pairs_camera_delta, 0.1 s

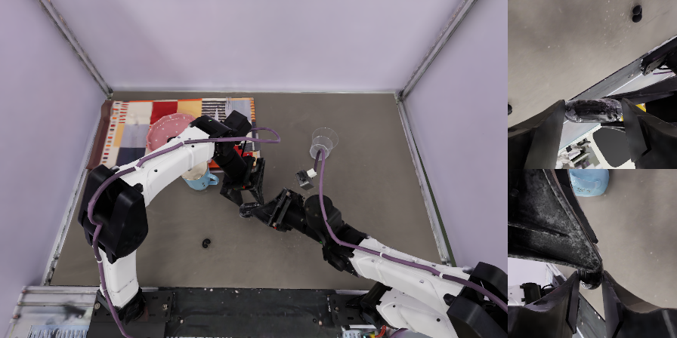R 12 111 698, -73 -33 60, 53 29 80, 25. L -8 85 719, 47 61 64, 85 -13 -51, 63. Camera 801, 0 -45 -89

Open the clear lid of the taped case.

R: position x=-1 y=+0 z=-1 rotation rx=+2.6 ry=-0.4 rz=-1.7 grip=-15 | L: position x=+1 y=+0 z=-1 rotation rx=-0.2 ry=+0.1 rz=+0.0 grip=-23
